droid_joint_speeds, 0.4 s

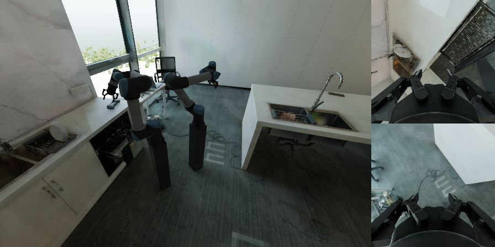R joints -270 -123 121 -105 -81 -4, 171 -576 245, 15 -29 -94, -99 -10 -13, 84. L joints -179 -93 98 -88 -58 10, 438 520 247, -11 53 -84, -23 -84 -49, 66. Camera -1040 591 861, 69 -45 -57, -54 -84 0

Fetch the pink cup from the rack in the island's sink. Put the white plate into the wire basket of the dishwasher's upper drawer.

[-0.56, 0.34, 0.07, -0.60, 0.23, 0.17, 0.10, 0.26, 0.47, -0.25, -0.15, 0.42, -0.23, 0.33]
